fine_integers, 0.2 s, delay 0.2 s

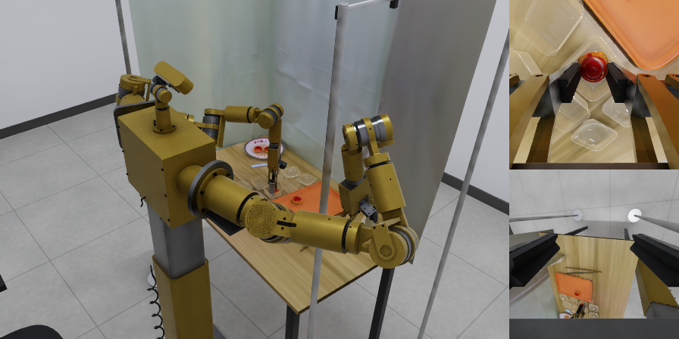R 280 -526 336, 28 2 -96, -96 0 -28, 91. L 464 112 27, 0 0 -100, -74 -67 0, 35. Camera -593 -1208 1284, 48 67 -56, 81 -59 0
28014,-52571,33647,-20627,20581,-2758,9100,46363,11156,2731,-28666,12769,10,3484

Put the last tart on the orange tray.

28021,-52574,33648,-20628,20579,-2757,9100,46348,10955,6447,-28792,12614,5,3115
